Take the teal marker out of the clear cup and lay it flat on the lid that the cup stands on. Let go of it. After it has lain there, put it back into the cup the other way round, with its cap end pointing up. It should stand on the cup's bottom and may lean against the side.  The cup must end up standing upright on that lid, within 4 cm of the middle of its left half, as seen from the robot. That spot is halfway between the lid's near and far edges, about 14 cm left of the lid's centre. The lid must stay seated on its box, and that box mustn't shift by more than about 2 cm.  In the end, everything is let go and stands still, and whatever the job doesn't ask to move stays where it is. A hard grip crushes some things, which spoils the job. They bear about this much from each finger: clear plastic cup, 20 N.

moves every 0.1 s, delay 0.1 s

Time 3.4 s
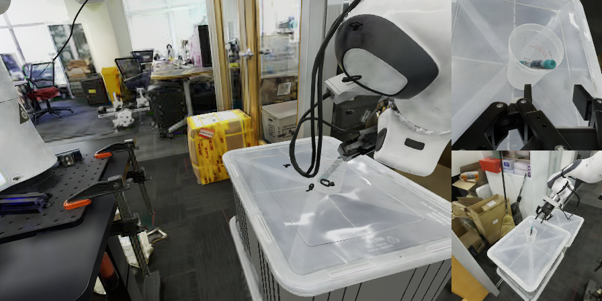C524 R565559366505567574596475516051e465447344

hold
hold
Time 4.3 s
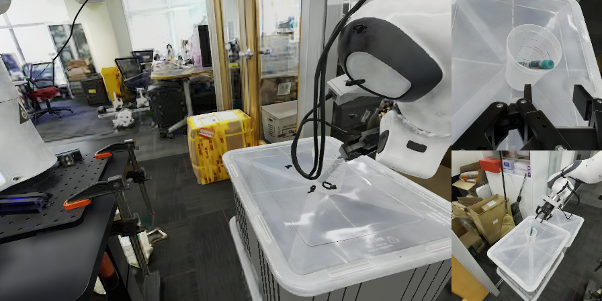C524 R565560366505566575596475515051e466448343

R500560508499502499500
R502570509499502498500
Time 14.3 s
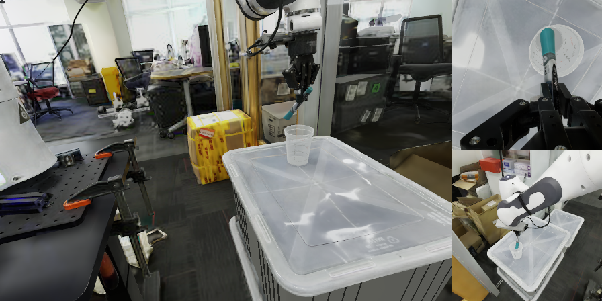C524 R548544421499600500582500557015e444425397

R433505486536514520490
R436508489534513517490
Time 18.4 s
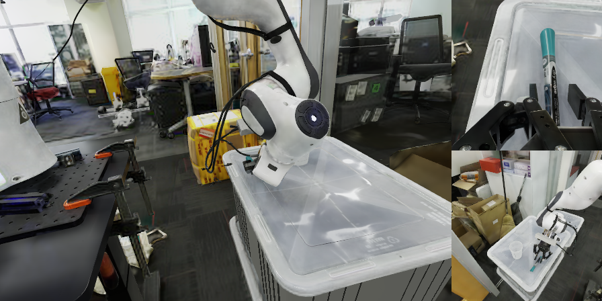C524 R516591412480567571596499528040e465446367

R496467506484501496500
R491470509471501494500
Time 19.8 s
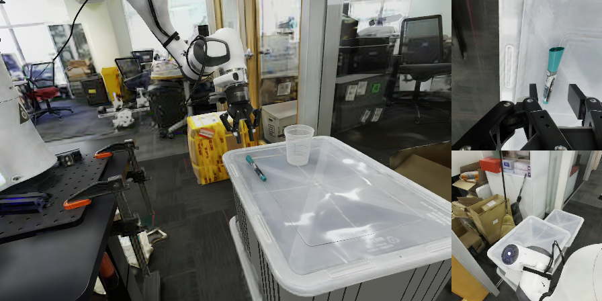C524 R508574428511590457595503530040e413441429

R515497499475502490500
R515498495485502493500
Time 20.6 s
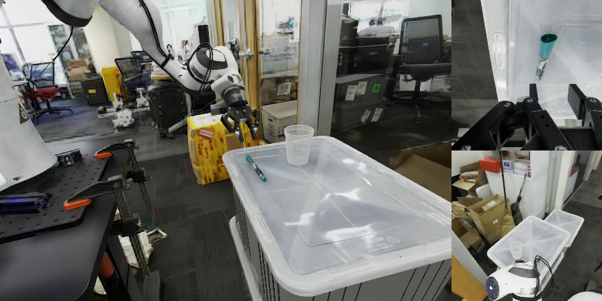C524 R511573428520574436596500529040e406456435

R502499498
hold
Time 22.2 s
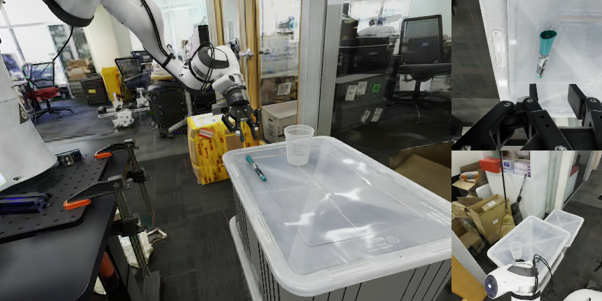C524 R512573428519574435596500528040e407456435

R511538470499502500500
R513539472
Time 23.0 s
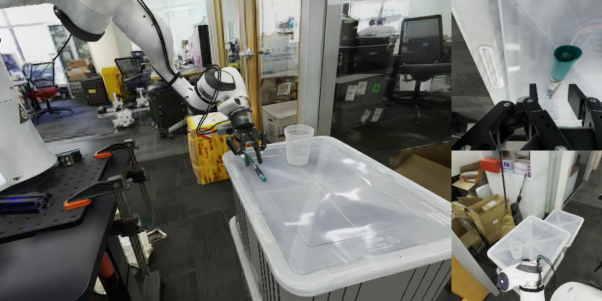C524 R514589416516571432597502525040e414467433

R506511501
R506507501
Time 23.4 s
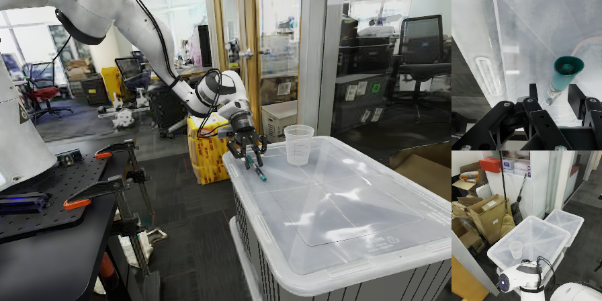C524 R514592415517571432597502525040e415469433

R504505501
R503505501
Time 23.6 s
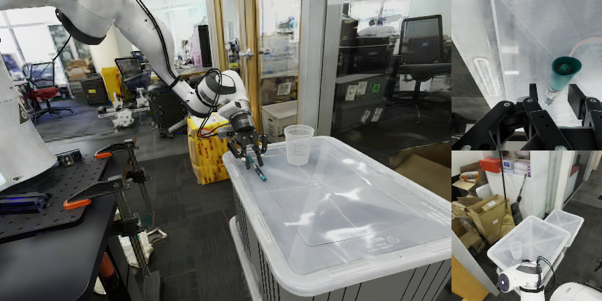C524 R515592416517572432597501526040e415469433

R502504500
R501503500
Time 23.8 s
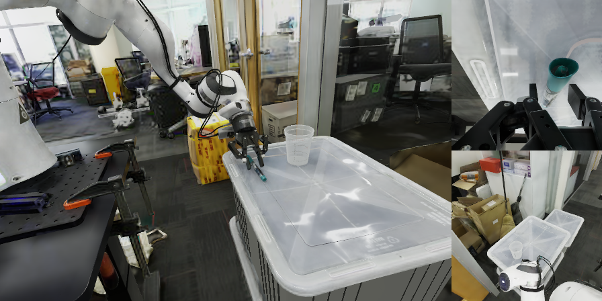C524 R515592416517572433597500525040e415469433

hold
hold
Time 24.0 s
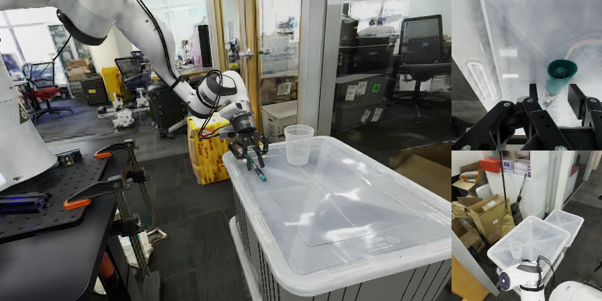C524 R515593416517573433597500525040e416469433

hold
hold
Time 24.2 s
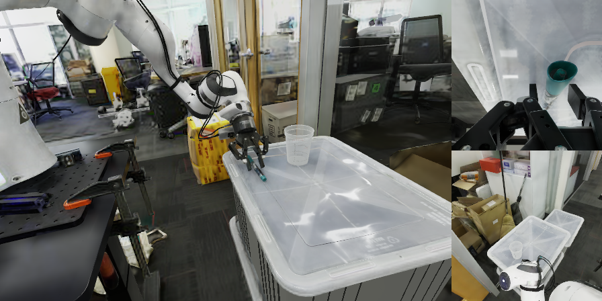C524 R515593416517573434597500525040e416469433

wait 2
R500499500500500500460
R500498500500500500460
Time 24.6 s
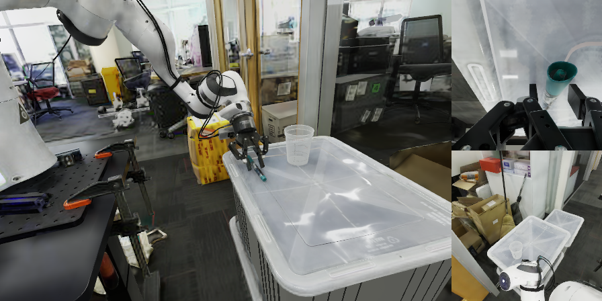C524 R515593416517573434597500525038e416469433

R500498500500500500463
R500498500500500500473
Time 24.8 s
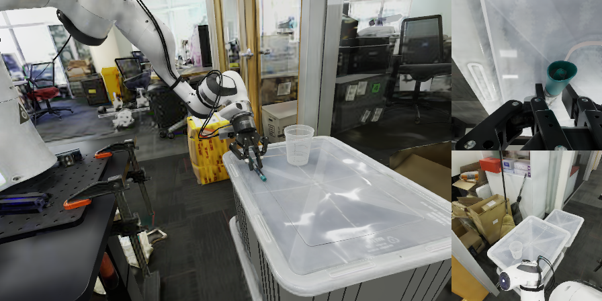C524 R515593416517573434597500525022e416469433

R500498500500500500482
R500498500500500500484
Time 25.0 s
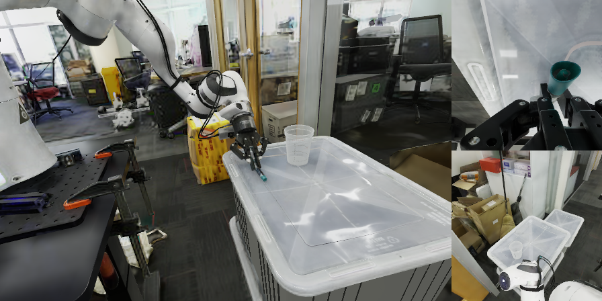C524 R515593416517573434597500525016e416469433

R500486500500500500484
R500475500500500500484e498476501
R503456501508500502490e501450498
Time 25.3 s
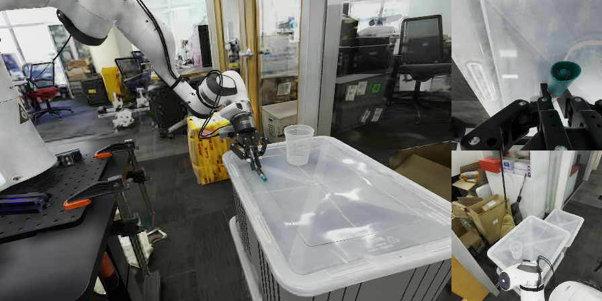C524 R516593416517573434597500526016e416469433

R505439502515500504490
R507424502526501508490
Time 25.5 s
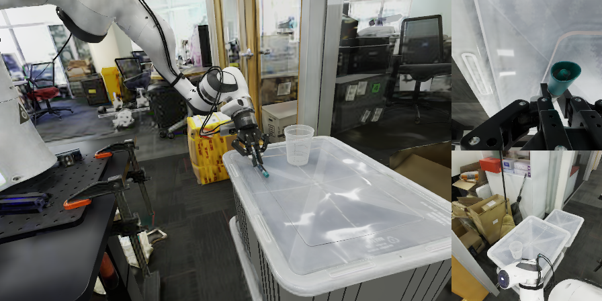C524 R518589417519575436596499527016e416465432

R506416502535502512490
R506414502541502515490
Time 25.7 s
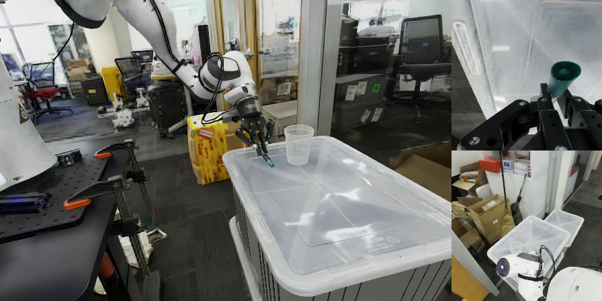C524 R522579418518581445596497528016e418455431

R505415505544502516490
R510425511545501515490
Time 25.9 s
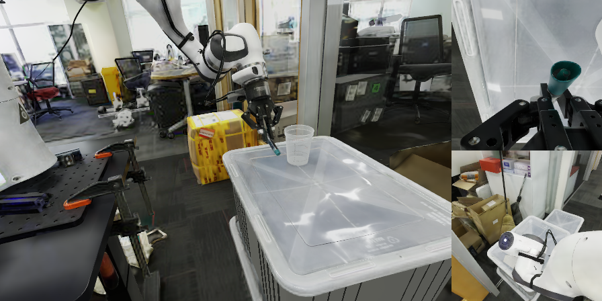C524 R527567418512591461597498526016e423440424

R516434517545500514490
R527450521542499512490
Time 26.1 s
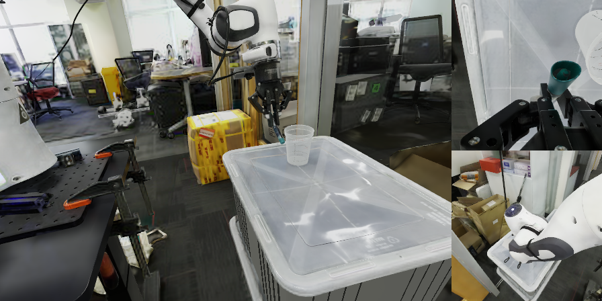C524 R531556418506598482597499525016e430427413

R535465523538499512490
R543480525533499511490
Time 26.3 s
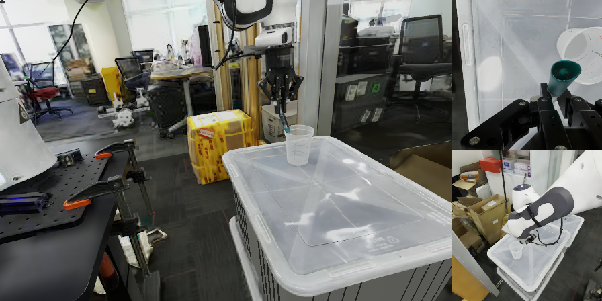C524 R536548420501600504597498524016e436420402

R547492527528498510490
R540502524521498508490
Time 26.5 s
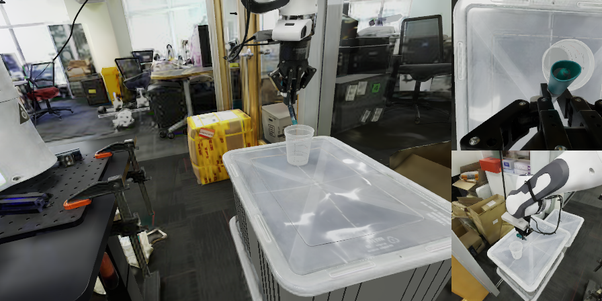C524 R543542422497598522597498524016e443420394

R532510521515498506490
R518514518508498505490
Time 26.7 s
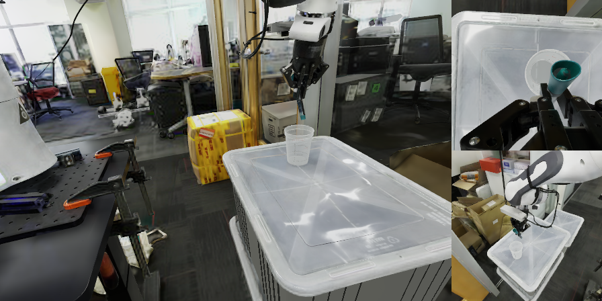C524 R550541424494594533597498524016e448423390

R507513515504499504490
R500510513501499504490
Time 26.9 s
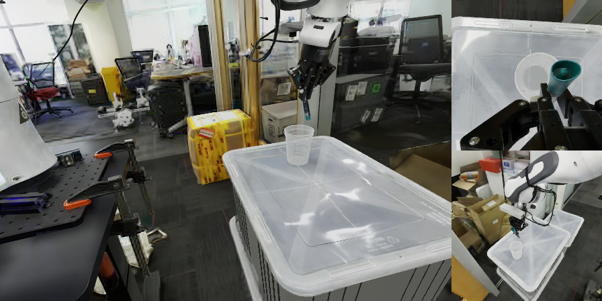C524 R553542425493593537597497524016e451427388

R496507511501499503490
R495505508500499503490
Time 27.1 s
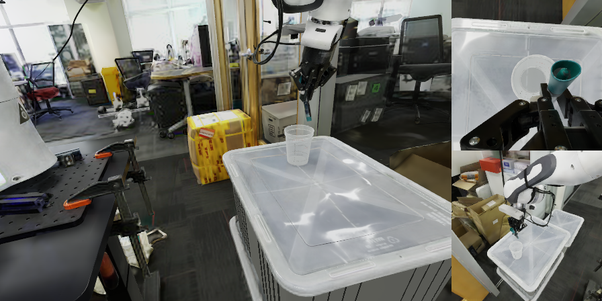C524 R554543426493592538597497525016e452429388

R494505506500500504490
R495505504500500503490
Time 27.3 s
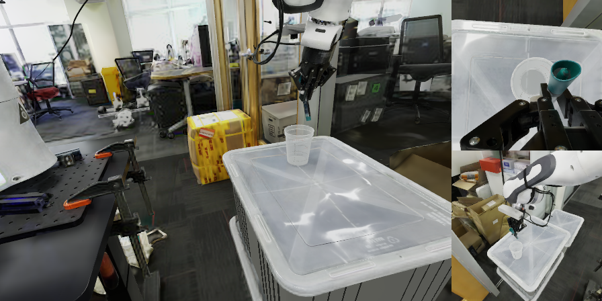C524 R554543427492592538597498526016e452429388

R497505502
R499503501
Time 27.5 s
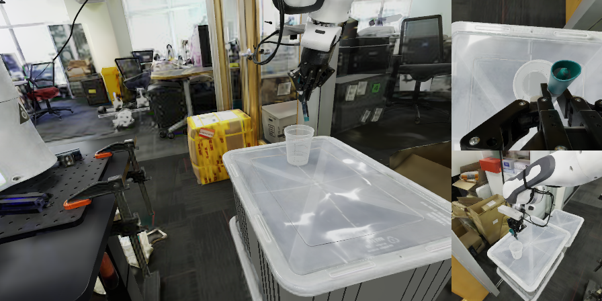C524 R553543428491592538596499526016e453430389

hold
hold
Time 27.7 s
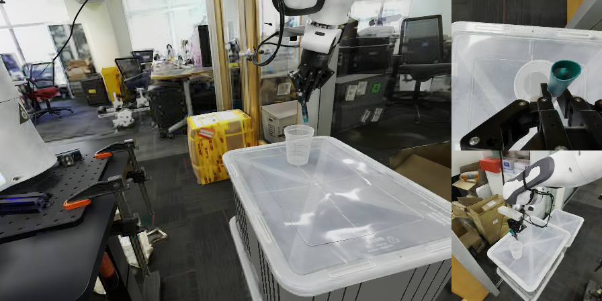C524 R553544428490592538597500526016e453430389

hold
hold
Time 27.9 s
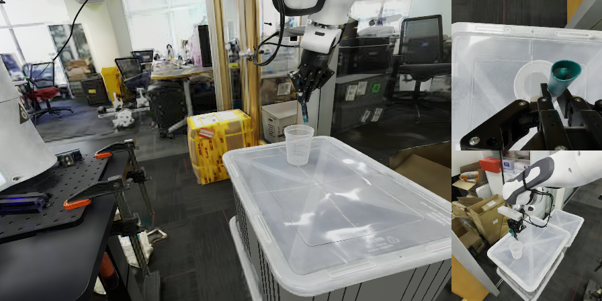C524 R553544428490592538597500526016e453431389

hold
hold
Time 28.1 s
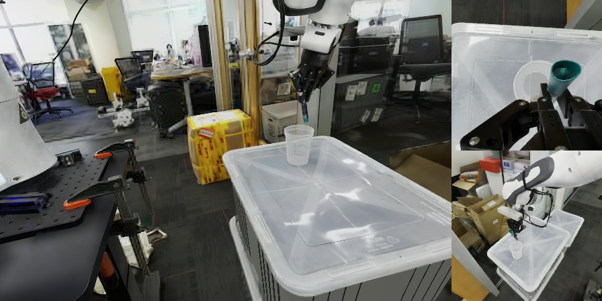C524 R553544428490592538597500525016e453431389

R497507505
R496513512
R495528513
R497541513
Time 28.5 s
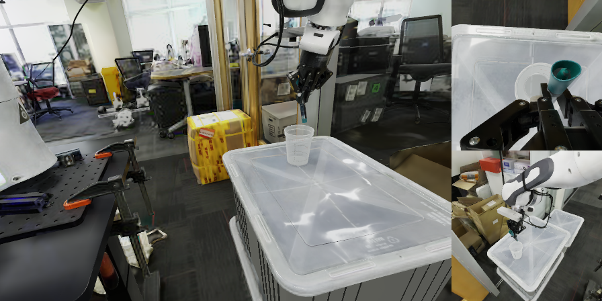C524 R552545430489592539597501526016e453431389

R501554508
R503561504
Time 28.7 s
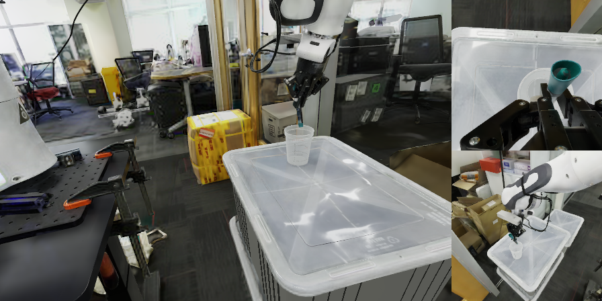C524 R550551432488591539597502525016e454434390

R505559501
R507553500500499497490
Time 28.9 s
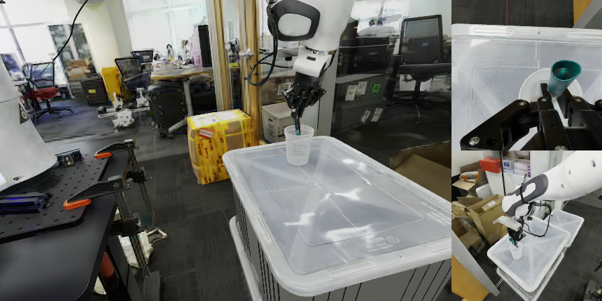C524 R550557432488592538597503525016e455437391

R509541500500499497490
R510532500501499496490
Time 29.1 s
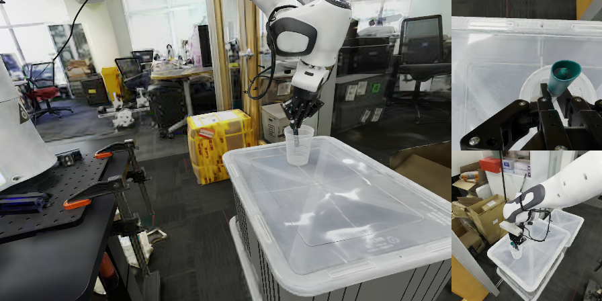C524 R549568432487592538597504524016e457444392

R510524501501499496490
R509520501501498496490
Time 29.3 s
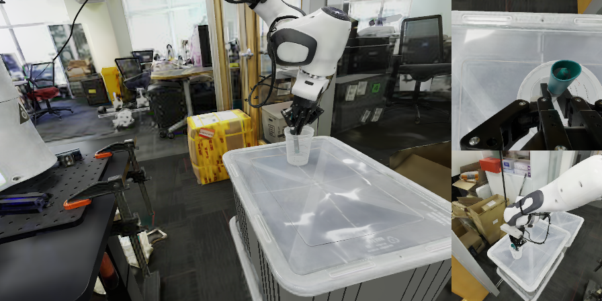C524 R549572432487592538597504524016e458447392

R508514501501498496490
R508509501500498496490
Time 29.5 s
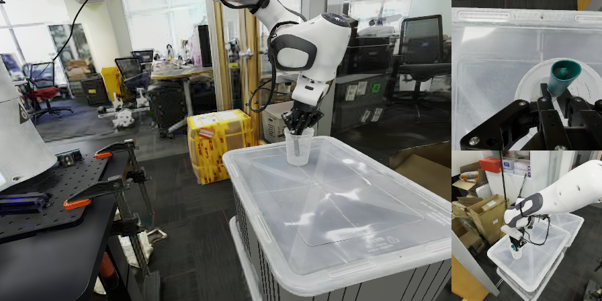C524 R549575432488592538597503524016e459449392

R507505501500498496490
R507502501500499496490
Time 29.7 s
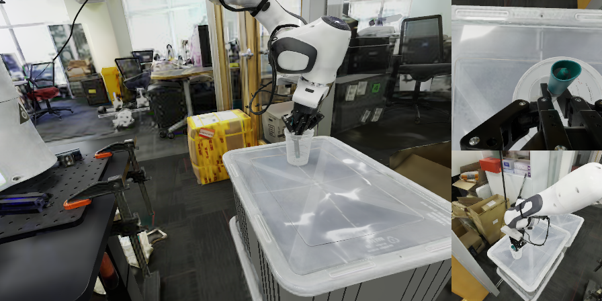C524 R550576432488592538597503524016e459451392

R506502500500499497490
R505502499500499497490
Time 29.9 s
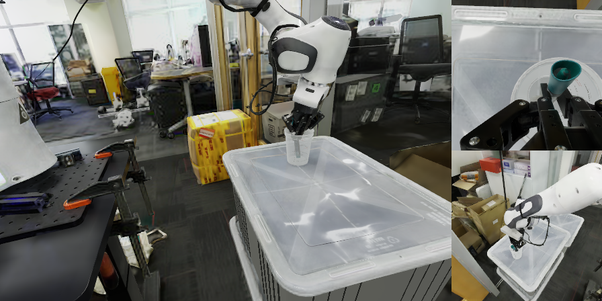C524 R550576432488592538597503524016e459451392

R503503499
R502503500
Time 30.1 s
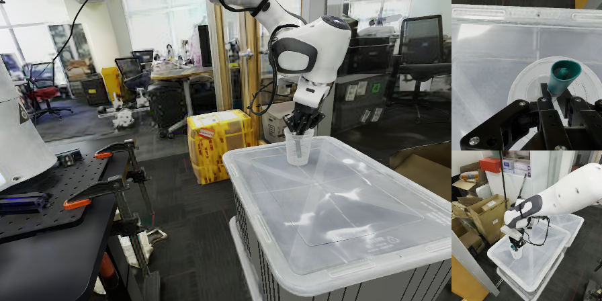C524 R551576432489592538597502524016e459451392

hold
hold
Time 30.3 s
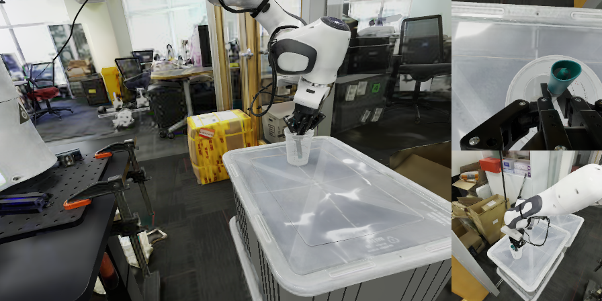C524 R551577432490592538597501525016e459451392

hold
hold
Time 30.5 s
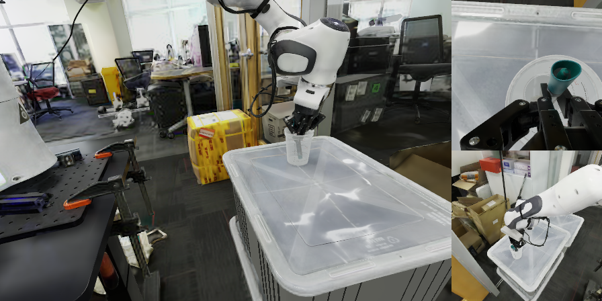C524 R551577432490592538597500525016e459451392

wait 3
R500499499500500500514
R500499499500500500511
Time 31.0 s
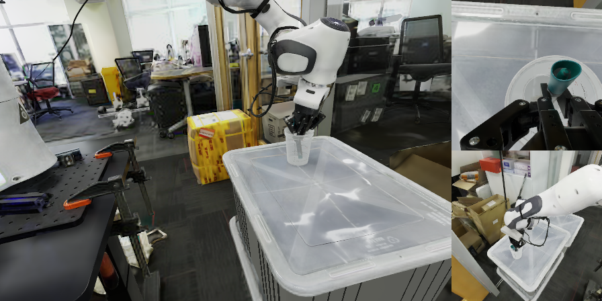C524 R551577432490592538597500525016e459451392

R500499499500500500511
R500498499
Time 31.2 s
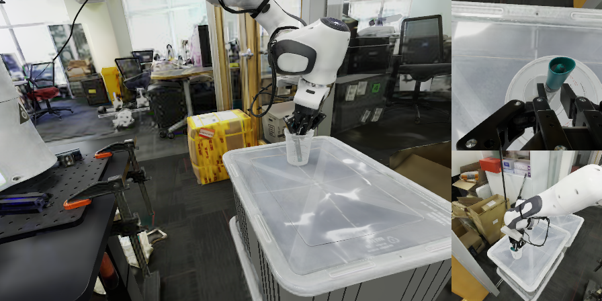C524 R551577432490592538597500525023e459451392

R500498499
R500498499
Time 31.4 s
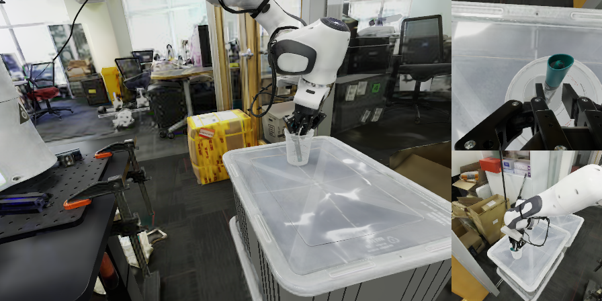C524 R551577432490592538597500525027e459451392

R500490496
R501482492
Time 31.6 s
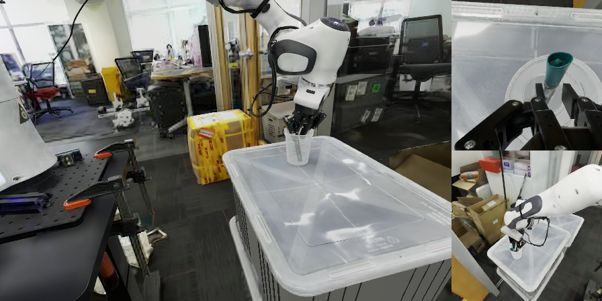C524 R552577432490592538597500525027e459451392

R502472488
R501464484
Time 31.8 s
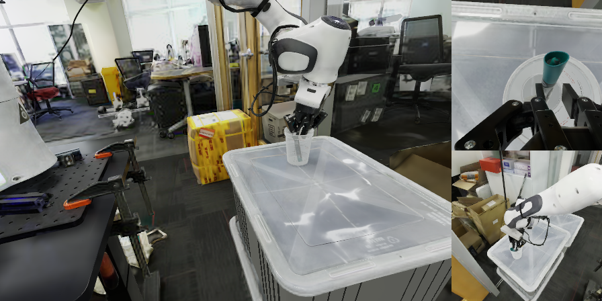C524 R553575432491592538597499525027e459451391

R499455476
R495450470
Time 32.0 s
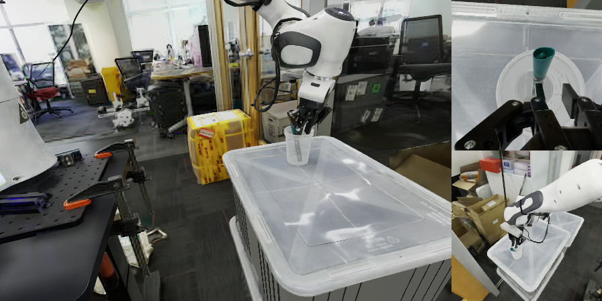C524 R555571430493592538597498524027e459449391

R493450466499499503500
R491451466499498504500
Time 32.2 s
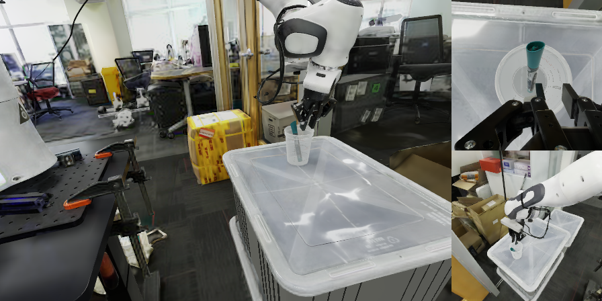C524 R557564427493592539597497524027e459445389

R488462471499498504500
R486471477498498504500
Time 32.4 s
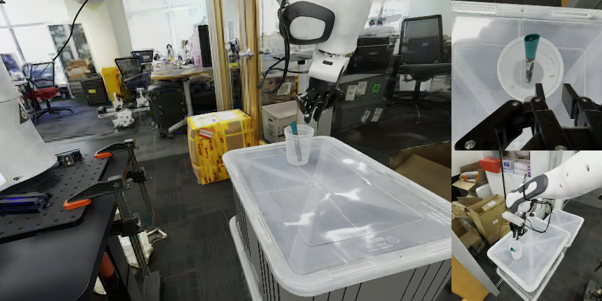C524 R559557422493592539597497524027e458441387

R484483485498498503500
R484492491498498503500
